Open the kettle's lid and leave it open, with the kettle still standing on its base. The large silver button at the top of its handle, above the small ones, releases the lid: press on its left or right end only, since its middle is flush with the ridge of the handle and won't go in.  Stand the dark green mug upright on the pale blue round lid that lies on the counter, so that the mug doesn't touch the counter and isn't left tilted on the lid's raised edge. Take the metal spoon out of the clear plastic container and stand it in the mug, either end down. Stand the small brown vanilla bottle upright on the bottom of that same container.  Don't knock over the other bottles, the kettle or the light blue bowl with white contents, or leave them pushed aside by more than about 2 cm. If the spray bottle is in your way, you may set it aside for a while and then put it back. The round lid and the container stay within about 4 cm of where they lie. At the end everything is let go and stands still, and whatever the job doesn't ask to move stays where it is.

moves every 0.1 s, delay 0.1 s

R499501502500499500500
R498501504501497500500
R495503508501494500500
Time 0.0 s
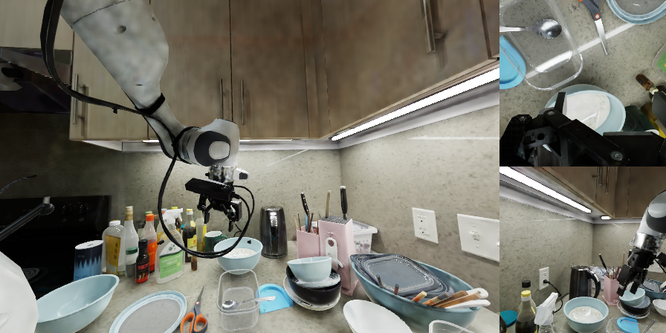C495 R473544384486596526407479530088e440438265

R492505513502491499500
R487507523504486499493
R483509531505482499493
R479511538506478500490
R478513542506476500500
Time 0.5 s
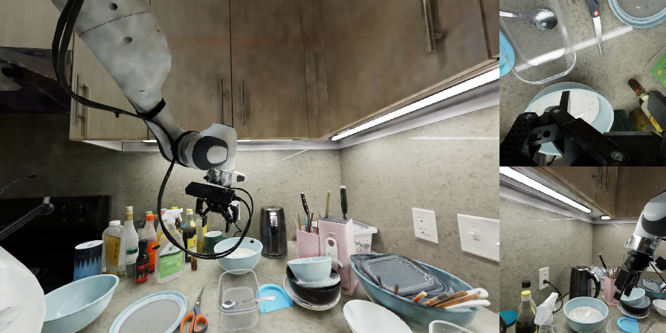C495 R468547389484595526403480513081e441438270

R478514544507474500491
R480515545507474500495
R481515544507474499491
R482515543507473499495
R482515541507473499492
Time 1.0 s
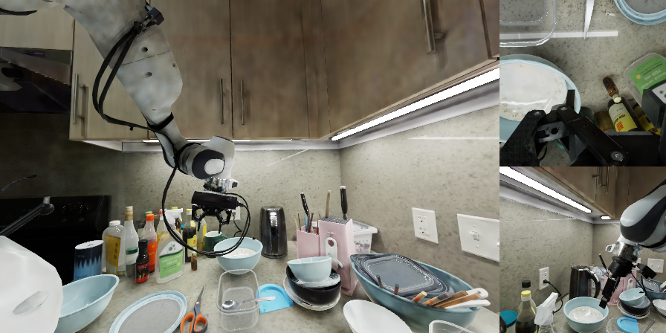C495 R460552402477594526404482480067e444440282

R482515540507473500500
R482515538507473500492
R482515536507473500500
R481515533507473500492
R481515531507473501500
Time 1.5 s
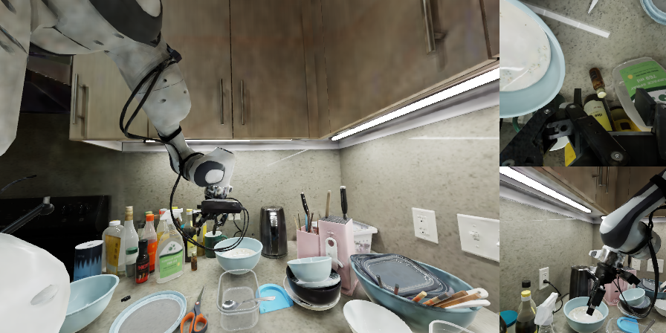C495 R454558413471592525415488448058e446443295

R481515529507473501493
R481514528507472501500
R482515527507472501493
R482515527507473501500
R483516527507474502492
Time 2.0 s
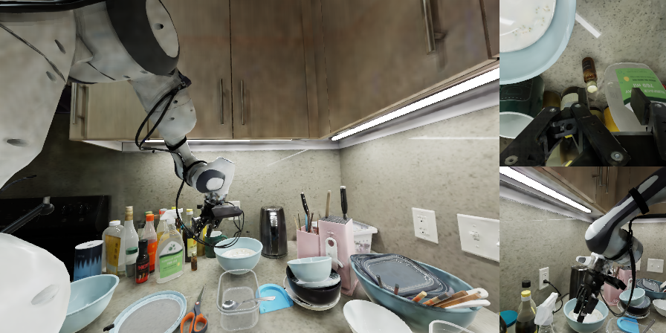C495 R448565421465591521438495422047e447448306

R483517526506475502500
R483520524505479502495
R483522522505483502500
R485522518503489503500
R487520514502493503500
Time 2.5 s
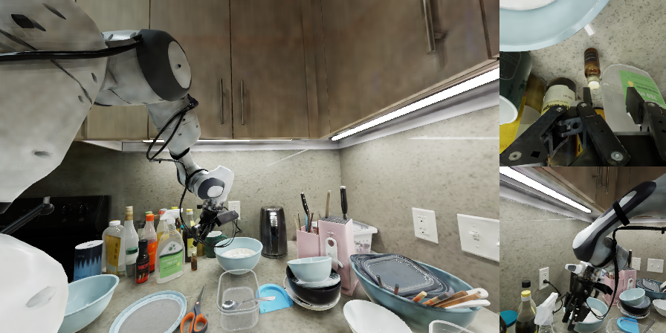C495 R442573427461591517459499409041e448453315

R492512512502497503500
R496504510502498502500
R498499509502499502500
R499496508502500502500
R498496507
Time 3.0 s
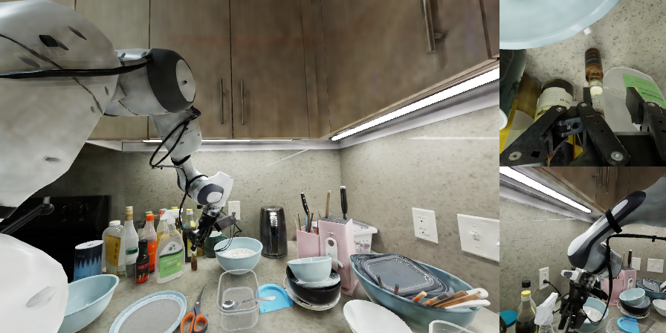C495 R441576428460590515461499408041e448456319

R498497506
R498499504
R499500503
hold
hold
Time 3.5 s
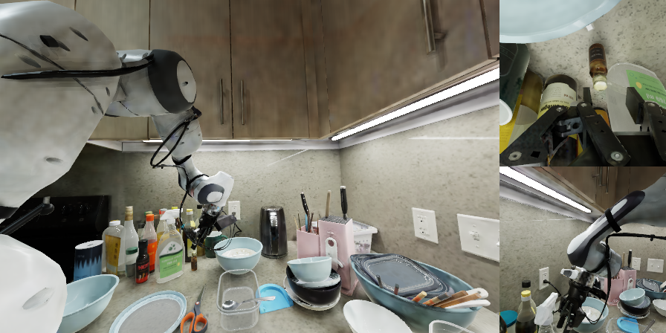C495 R440576429458589517461499408041e449456319

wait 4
R499502499
R497505500
R496507501
R497507501
R497508502
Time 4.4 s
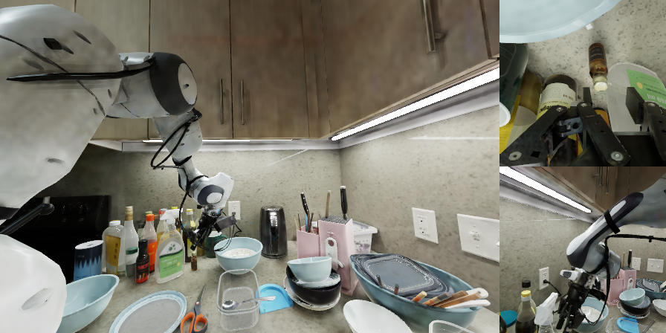C495 R439577429458589516462499408041e449457320

R498508504
R497509504
R497510505
R497510505
R498509505
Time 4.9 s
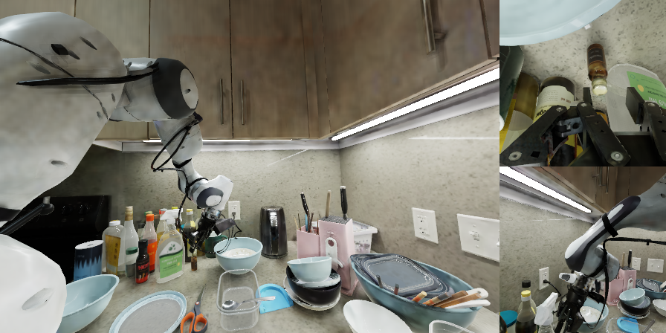C495 R438580430457589516462498408041e449458321

R498509506
R497509506
R497510506
R496511506
R496511505
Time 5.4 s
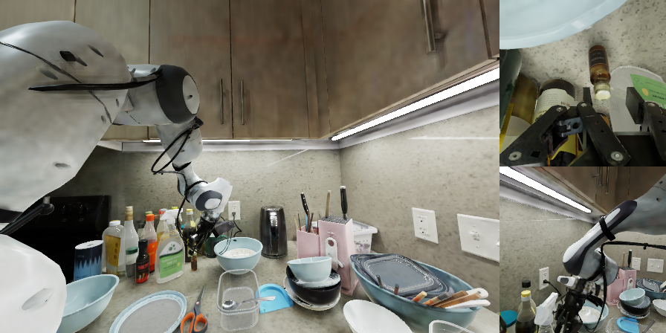C495 R437583431457589516462498408041e449460323

R497509505
R497508505
R497508505
R497508505
R498506504
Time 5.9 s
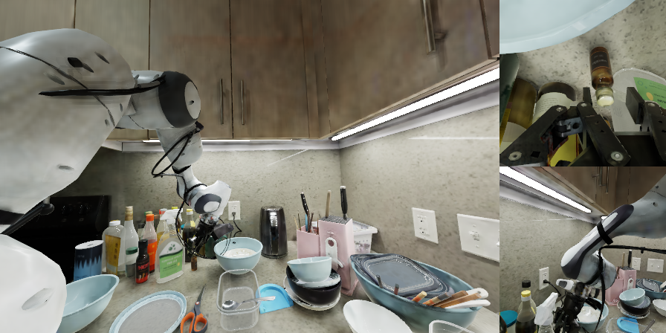C495 R436585431457589516462498408041e449461324

R499504504
R500503504
R500502503
R500502503
R499502502
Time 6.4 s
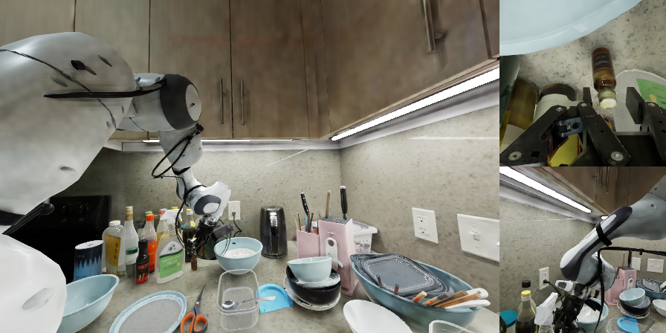C495 R435586432457589516462498408041e449462325

hold
hold
R502500499
R503500499
R502499499
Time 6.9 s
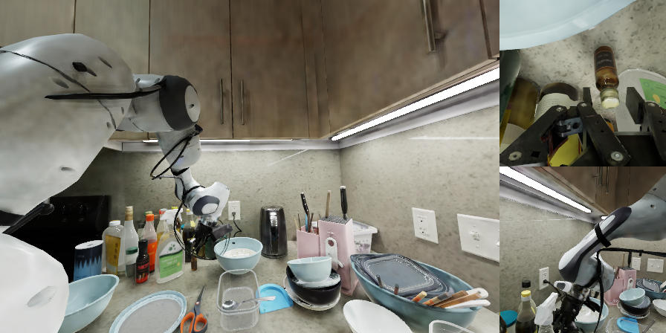C495 R435587433458589517462499408041e448462325

hold
hold
hold
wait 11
R500499499500500500460
R500499499500500500460
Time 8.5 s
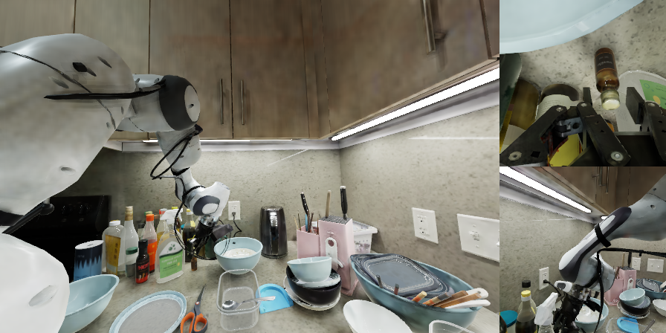C495 R435587433458589517461499408038e448462325

R500499499500500500462
R500500499500500500471
R500500498500500500480
R500500498500500500480
R500500498500500500480
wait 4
R500493499
R500486499
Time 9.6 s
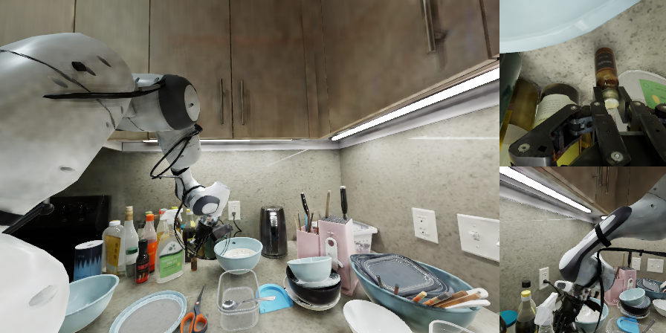C495 R435586432458589517461499408020e448461325

R501475499
R502466497500501500490
R512463486499507500490
R522463474499513499490
R531468461498519499490
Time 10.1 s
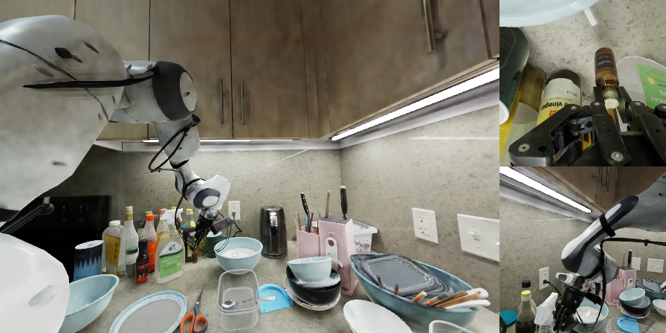C495 R437576431459589520457500410020e448456318

R537471454499523500490
R540474451500526499490
R540476449500527499490
R540478450500527499490
R540479452500527499490
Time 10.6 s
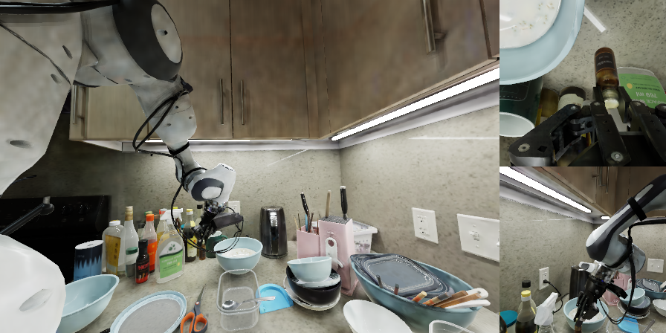C495 R450568417465589529435499424020e447447304

R542481456500527499490
R543483459500527499490
R545488464501527499490
R546491467501527499490
R549497471501527499490
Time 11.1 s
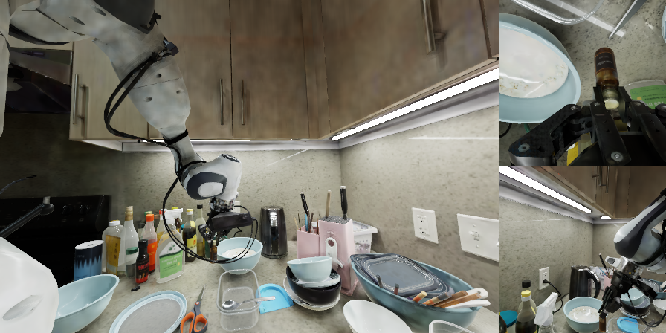C495 R468563400478589539412499453020e446441287

R550501475501526499490
R549510479501525499490
R548518482501524499490
R535529490500517499490
R524538497500511498490
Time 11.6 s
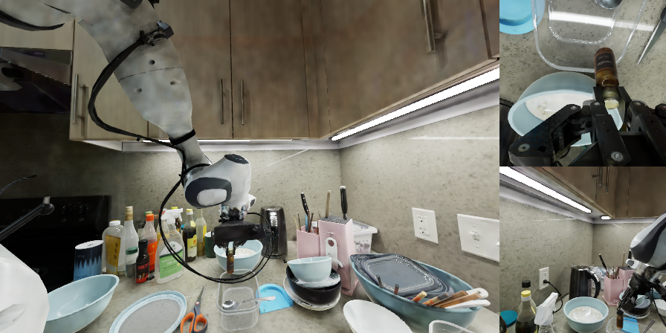C495 R485568389490589544401497483020e447440284

R515541505500504497490
R511542509499501496490
R508535514499499496490
R507528518500499496490
R507522519501498496490
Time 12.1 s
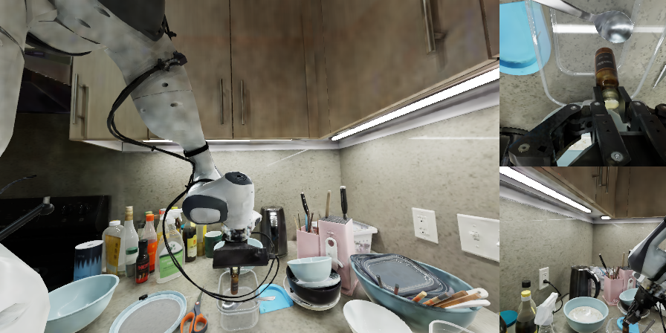C495 R487580385492589544401497488020e449442292

R507519519501498497490
R507513517501498497490
R508508517500499497490
R507505516500499497490
R507503515501499497490
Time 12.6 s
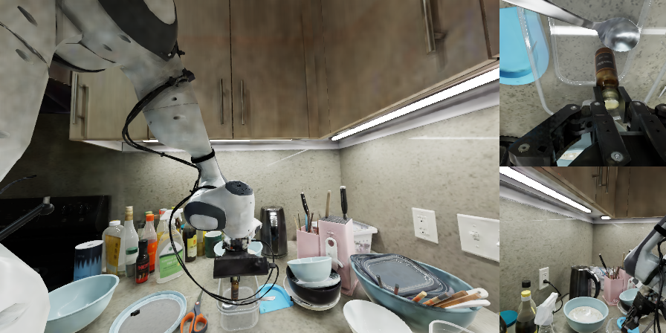C495 R487585386492589544401497488020e450444298

R507502515501499497490
R506502514501499497490
R506503512500499497490
R505503508
R504503504
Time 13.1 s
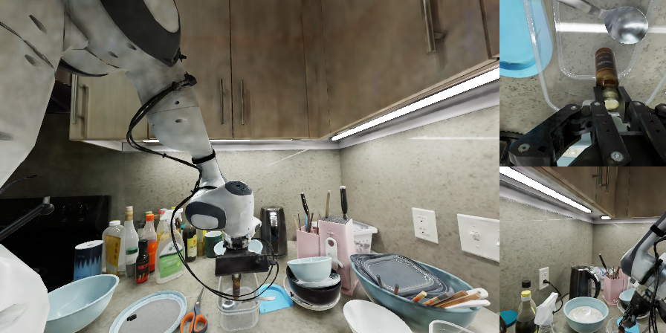C495 R488585389494589545401499487020e450445300

R502501501
R501500498
R500500497
R499500497
R499500497
R499500497
R499500497
R499500497
R499500497
R499500497
R499500497
R499500497
R499500497500500500527
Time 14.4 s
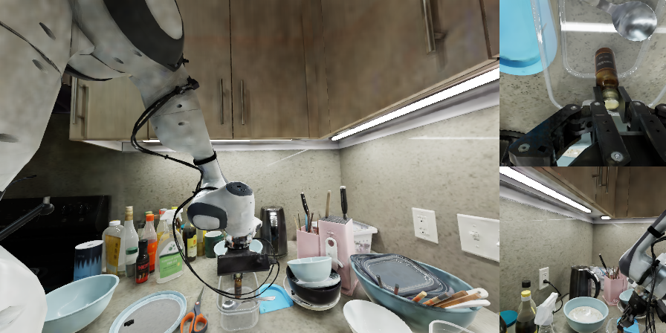C495 R489586391494589545401500487020e451446301

R499500497500500500527
R499499497500500500527
R499496500500500500518
R500493503501500500509
R500491504
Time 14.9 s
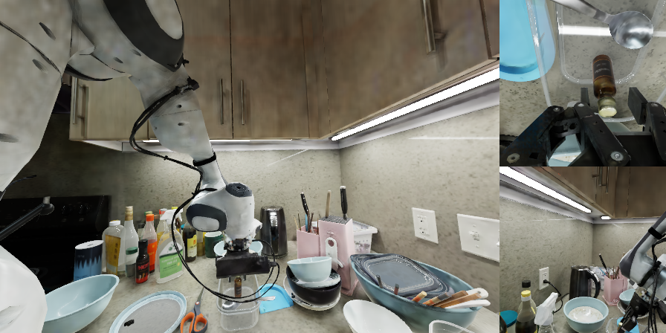C495 R488587389494590543401500486046e451446301

R501485502
R501478500
R501465497
R502454495502501502500
R508446504503498505488
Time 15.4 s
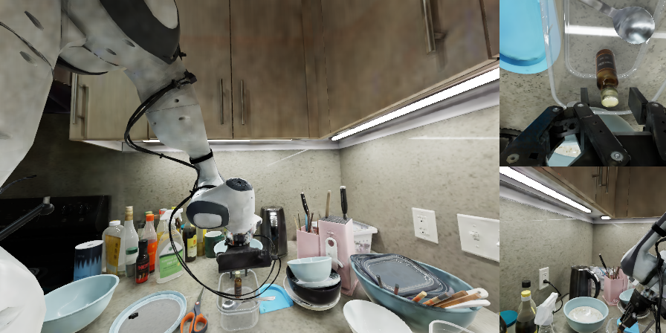C495 R490582389495590543401502485046e450444297

R513443512505496507488
R524446527505494509481
R532450539504494509490
R540455553502494508484
R544461561501494507493
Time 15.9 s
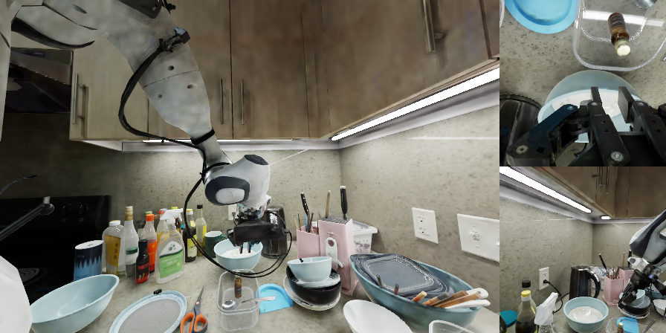C495 R498562396486587547403497476024e451442289

R547467567499495506489
R549472570498495505500
R551475571497496504491
R551476572496496504495
R550477570496496504492
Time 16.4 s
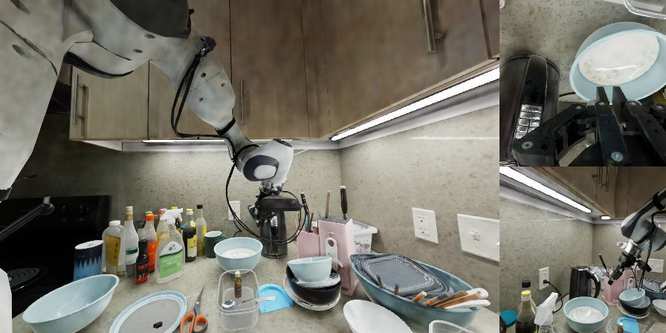C495 R514547415479586546405493469008e458447299

R548478568496496504500
R543482561497497503494
R538485555497497503500
R530490545497498502500
R523493537497498502500
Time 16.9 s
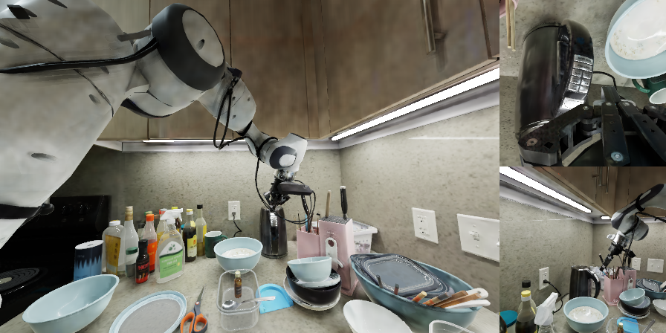C495 R527539431475586544407490466001e467457312

R516497530497499502500
R512498524497499502500
R507500519
R504501514
R502502511
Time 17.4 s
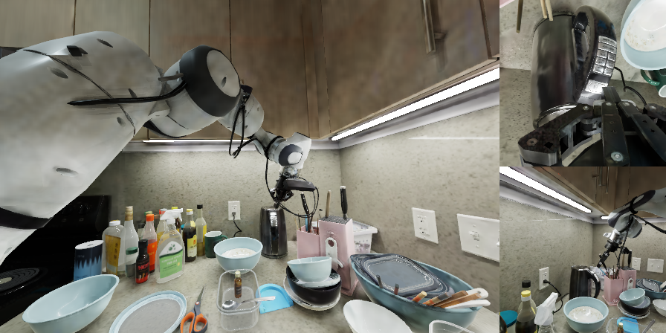C495 R532536438473587542407489464001e473465319

R500502509
R499502507
R499503507
R500502506
R501501506
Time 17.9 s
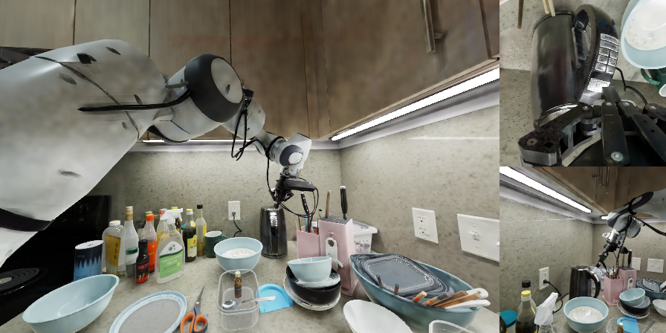C495 R532537440472587541407487464001e474467320

R501499504
R501498502
R500498500
hold
R499500498
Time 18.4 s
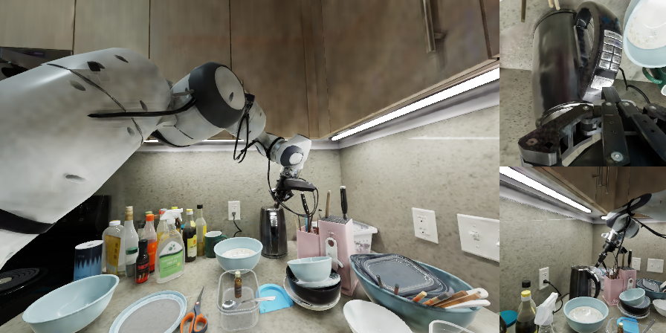C495 R533537441472587541407487464001e475468322

R498500498
R498500499
R498500499
R498500499
R499500498
R499500498
R499500498
R499500498
R499500498
R499500498
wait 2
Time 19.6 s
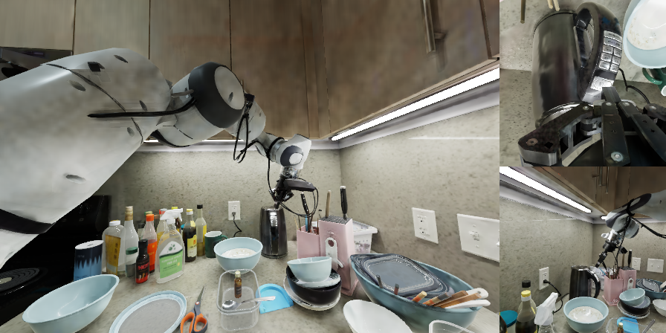C495 R533537441472587540407487464001e475468322

R499498499
R499498500
hold
hold
hold
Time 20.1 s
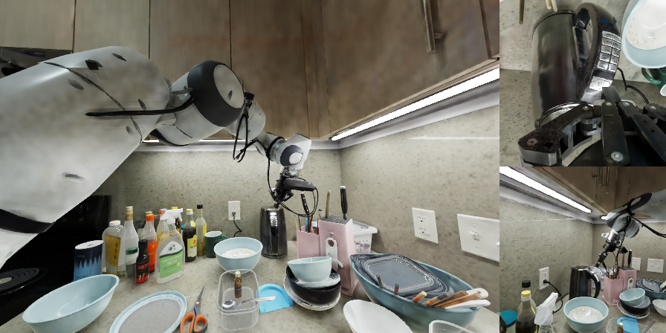C495 R532537440472587541407487464001e474468321

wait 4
R502505503
R502510506
R502516509
R503519511
R503520513
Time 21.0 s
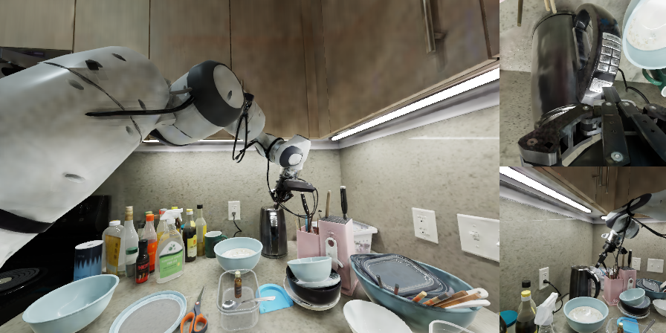C495 R532539441472587540407487465001e474468322

R503519513
R504516513
R504513513
R504511513
R504510514
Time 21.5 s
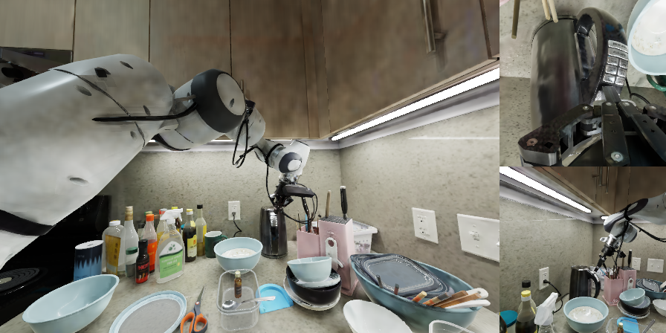C495 R532544442473588540407487466001e475470323

R505509514
R505507513
R505505512
R505504511
R504504511
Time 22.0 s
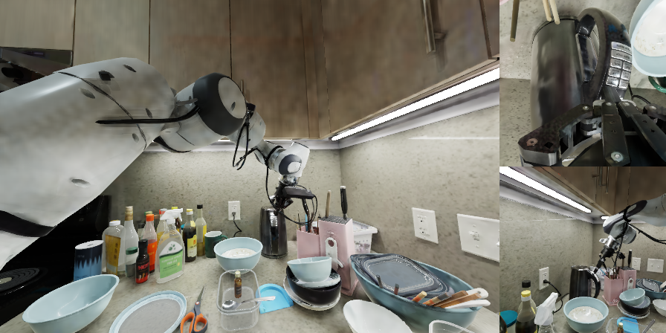C495 R532545443473588540407487465001e475471324

R504505511
R504504510
R503503509
R501503506
R499503504
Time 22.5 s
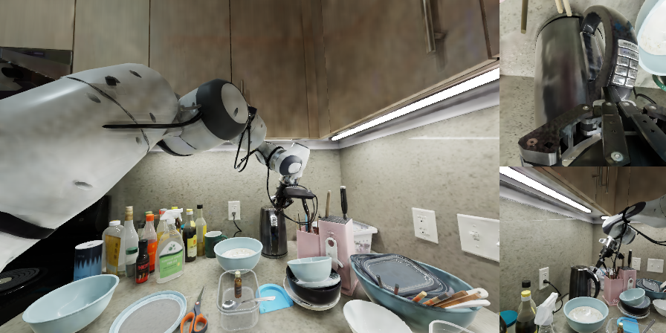C495 R534546445474588540407488465001e476473325

R497503502
R496503500
R496503499
R496503498
R496503497
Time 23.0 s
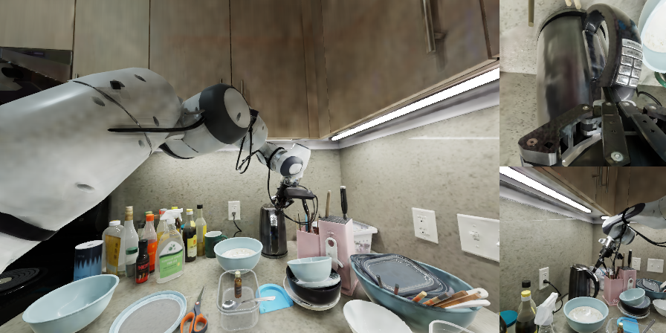C495 R534546446473587541407488465001e477474326

R496503497
R496503497
R496503497
R496503497
R496503497
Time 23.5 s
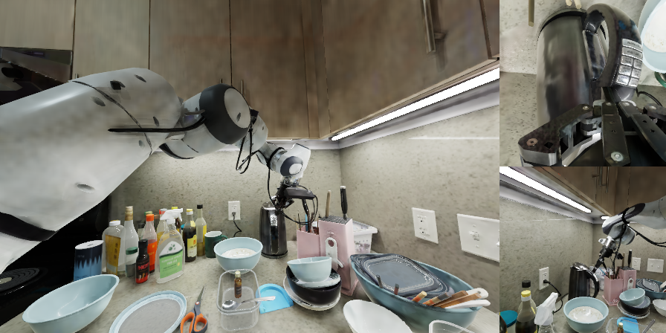C495 R534546446473587541407488465001e477474326

R496503497
R496503497
R496503497
R496498493
R496493489
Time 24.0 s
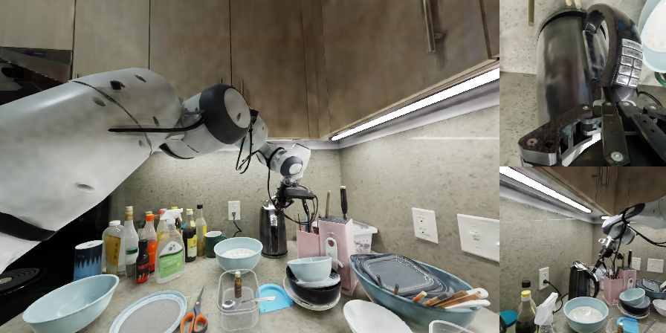C495 R534546446473587541407488465001e477474326

R495484482
R494476475
R480472469
R466470464
R445477465500497500499
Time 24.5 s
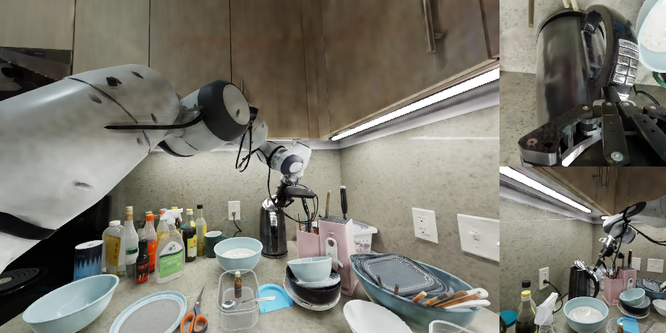C495 R533543444472587541408487464001e475471324

R429485468501495499499
R421498476502489498514
R419508481502483498500
R425514485503479497505
R432517489503478497500
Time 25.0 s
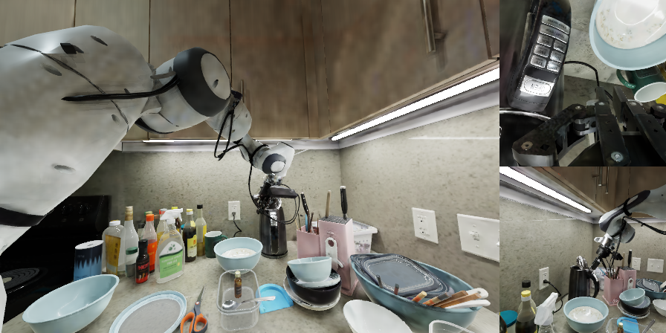C495 R506545443465586538415488449015e467462320

R437517493504477496500
R439516496505477496505
R441516500505477496509
R443519503504476496508
R446521506504476496508
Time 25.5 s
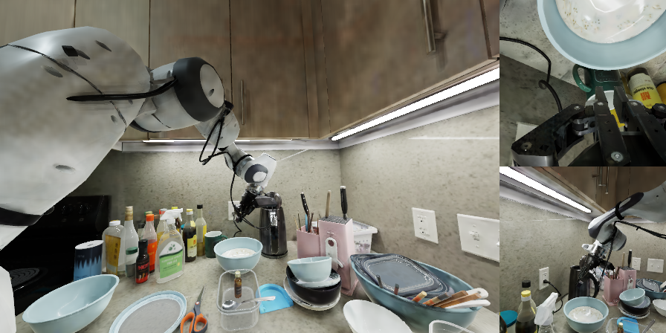C495 R482555445456585530435493424018e463463323

R448523509504476496505
R454522512503476496510
R459521515503477495505
R465519515502478496508
R469516514501480496500
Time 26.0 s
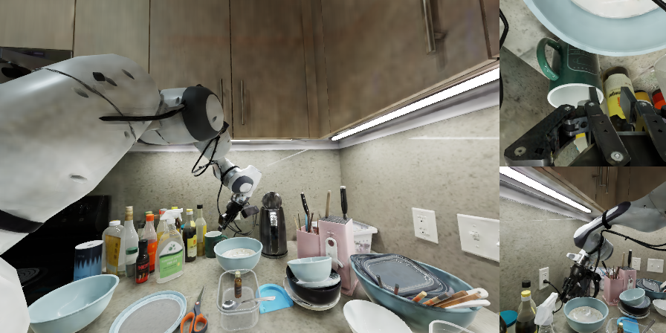C495 R461566451449584521459498409028e461470330

R476512512501483496507
R482508510501485496500
R488503506500488497500
R493499503500491497500
R498495500499494496500
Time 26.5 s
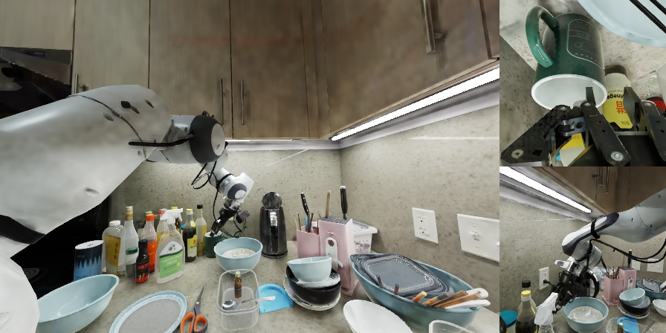C495 R452573456446583514475500403035e461479336

R502493498499496496500
R502491496499497496500
R503491495499497496500
R502491494499497496500
R502491493498497496500
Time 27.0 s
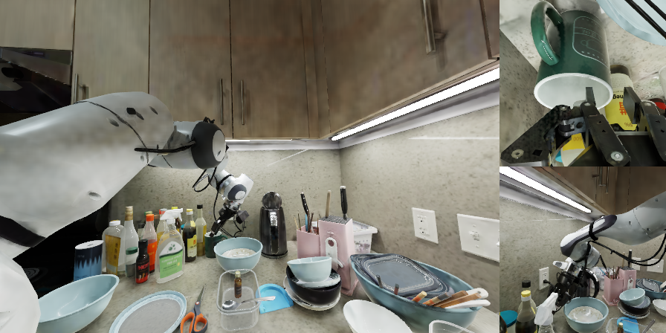C495 R452573457447584513477500403035e461481337

R502492494499498497500
R501493495
R501495495
R501496495
R501498495
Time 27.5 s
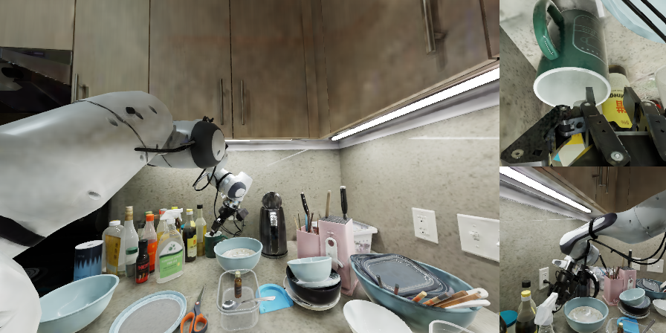C495 R452571456448585511480501402035e460480337

R501500495
R500501496
R499501497
hold
hold
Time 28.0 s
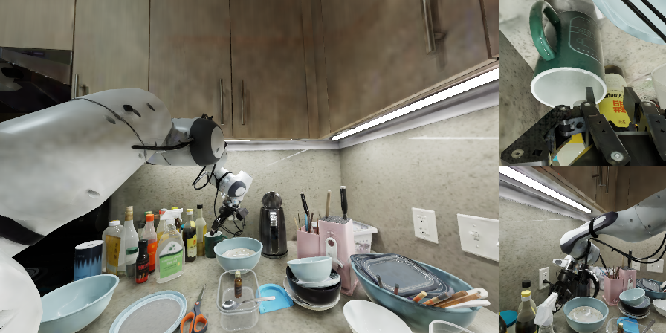C495 R453571455448585511479500402035e460479337

hold
hold
R501500502
R501501502
R501501502
R500501502
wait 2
